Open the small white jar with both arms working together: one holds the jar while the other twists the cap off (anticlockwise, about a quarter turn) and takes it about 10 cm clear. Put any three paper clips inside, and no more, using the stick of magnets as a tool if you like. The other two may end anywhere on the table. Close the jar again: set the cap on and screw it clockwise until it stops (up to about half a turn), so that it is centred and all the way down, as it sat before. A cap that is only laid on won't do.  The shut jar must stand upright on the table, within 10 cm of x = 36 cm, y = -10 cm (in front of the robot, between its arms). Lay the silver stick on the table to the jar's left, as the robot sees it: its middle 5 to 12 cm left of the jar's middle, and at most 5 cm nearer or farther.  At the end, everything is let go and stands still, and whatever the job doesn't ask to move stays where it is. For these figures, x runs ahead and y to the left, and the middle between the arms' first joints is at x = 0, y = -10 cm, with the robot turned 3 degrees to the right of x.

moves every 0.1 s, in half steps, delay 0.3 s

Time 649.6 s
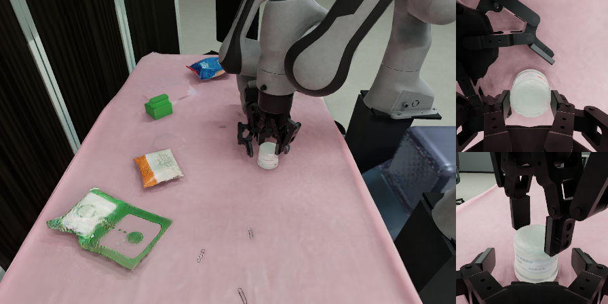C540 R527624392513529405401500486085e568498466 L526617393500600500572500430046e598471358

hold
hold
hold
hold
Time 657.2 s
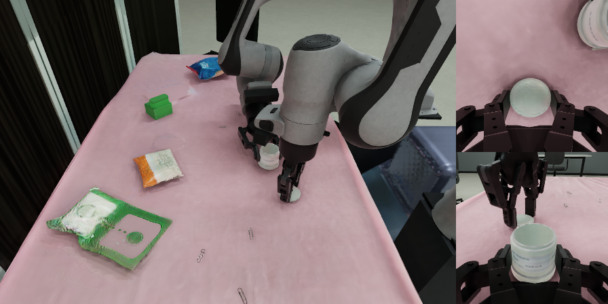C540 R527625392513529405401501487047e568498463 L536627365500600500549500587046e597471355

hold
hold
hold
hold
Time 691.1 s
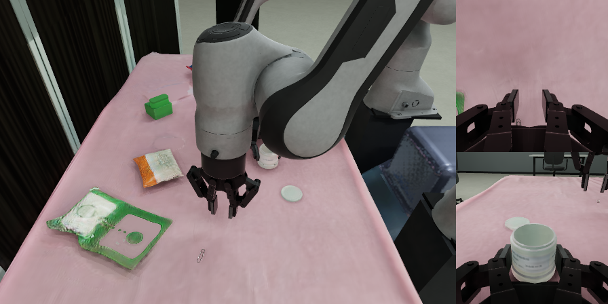C540 R526624392513529405401501487047e568498463 L497617341498600498596501473028e585477348

L465512456506504495500
L468512465506504495500
L470512469507504495500
L478506480508504497500
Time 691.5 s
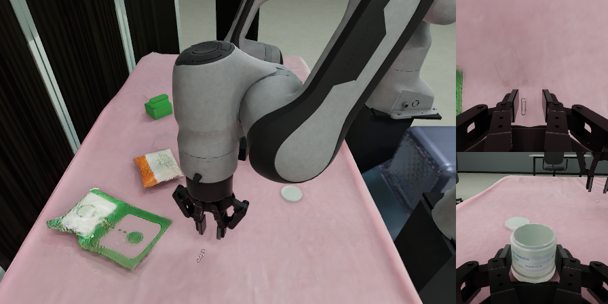C540 R526624392513529405401501487047e568498463 L492620331499600497596500471028e579481346

L483506488508504497500
L485506494508504497500
L488506501508502497500
L488506503508502499500
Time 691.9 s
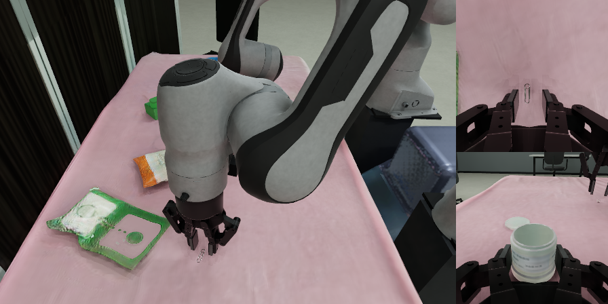C540 R526624392513529405401501487047e568498463 L489623325499600497595500470028e575484345

L491506507508502499500
L491504509508502499500
L491502509508502501500
L489500509508502501500
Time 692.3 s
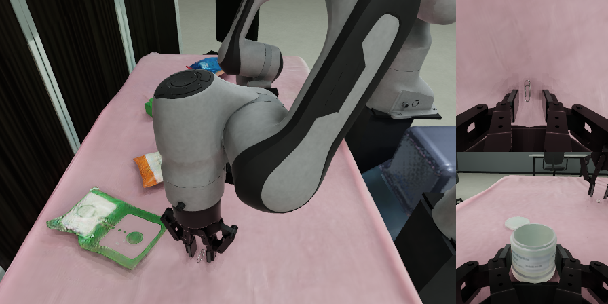C540 R526624392513529405401501487047e568498463 L488626324500600497595499469028e573485345

L489498509508500501500
L489500507506500501500
L489500507506500501500
L489502507506500501500
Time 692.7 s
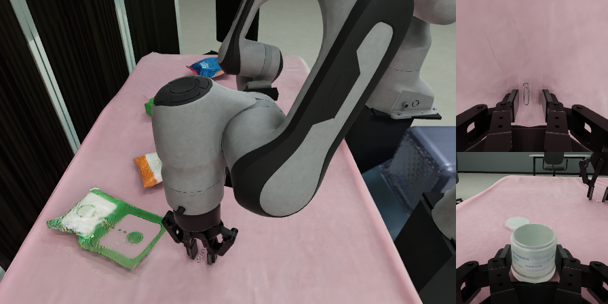C540 R526624392513529405401501487047e568498463 L489628324501600497595498469028e572486344

L489504507506500501500
L489504507506500501500
L489504507506500501500
L489504507506500501500
L489504507506500501500
L491504507506500501500
L491502507
L491502507
L491502507
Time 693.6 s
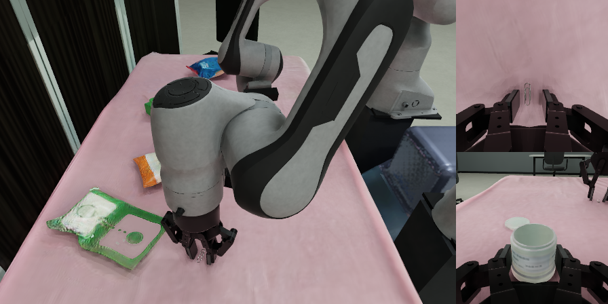C540 R526624392513529405401501487047e568498463 L488628325501600498595499469028e571486344

L491502507
L491502507
L491502507
L491502507
L491502507
L491502507
L491502507502502502472
L491502507502502502472
L493500507502502502475
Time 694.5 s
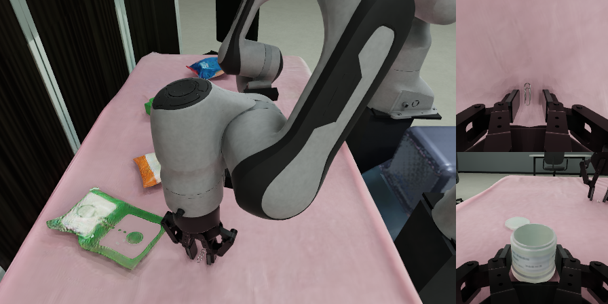C540 R526624392513529405401501487047e568498463 L488628324501600499595499469028e571487344

L499502506504500500485
L504502504504500500493
L504502504504500500493
L504502504502502498493
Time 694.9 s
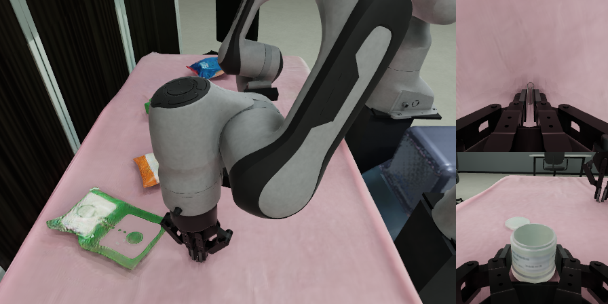C540 R526624392513529405401501487047e568498463 L487627325500600499595500469007e571487344

L504502504
L504502504
L504502504
L504502504
L505484506502498498493
L505466507502494498493
L512448519502488498493
L520432530502480498493
L536422554502474498493
L552420571502470498493
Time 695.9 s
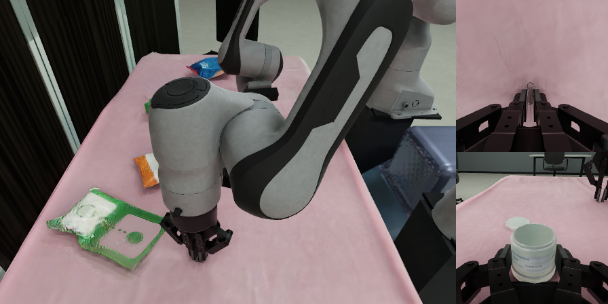C540 R526624392513529405401501487047e568498463 L487627325500600499595500470007e572486344

L568422581502468498493
L564436563500474496493
L569442561500474496493
L574448562500470496493
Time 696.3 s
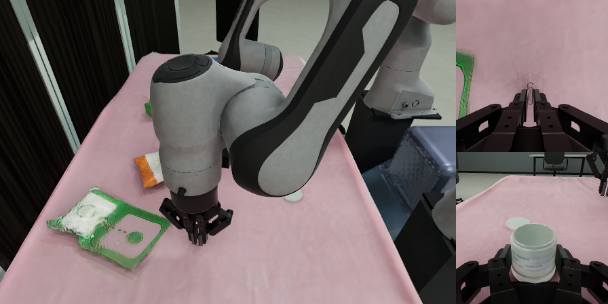C540 R526624392513529405401501487047e568498463 L488620333499600500598501483007e576482346

L578450570500468496493
L569456557500474496493
L569458561498474498493
L570460563498472498493
